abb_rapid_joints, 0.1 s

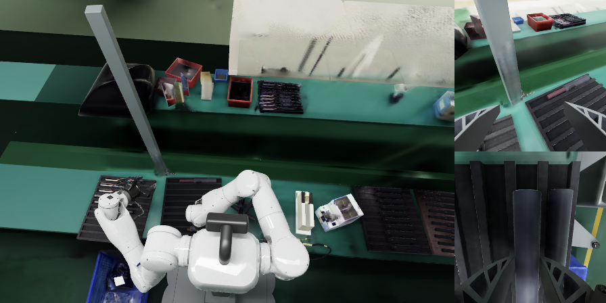R joints -1 -110 -45 -89 -69 -44 14, 201 136 48, -1 1 -100, -100 -8 0, 26. L joints 103 -74 -140 -112 15 37 -82, 363 412 235, 76 -31 -57, -37 -93 1, 90. Camera -154 2 1423, 52 2 -85, 7 -100 2
T_ROB_R: MoveAbsJ [-1.2,-109.5,-44.7,-89.4,-69.1,-43.7,14.5], vmax, fine, tool0;
T_ROB_R: g_MoveTo 26.1;
T_ROB_L: MoveAbsJ [102.8,-73.8,-140.5,-112.3,14.9,36.6,-81.7], vmax, fine, tool0;
T_ROB_L: g_MoveTo 89.8;

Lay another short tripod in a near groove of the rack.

T_ROB_R: MoveAbsJ [-2.9,-110.0,-46.0,-87.7,-70.1,-43.1,14.0], vmax, fine, tool0;
T_ROB_R: g_MoveTo 0.0;
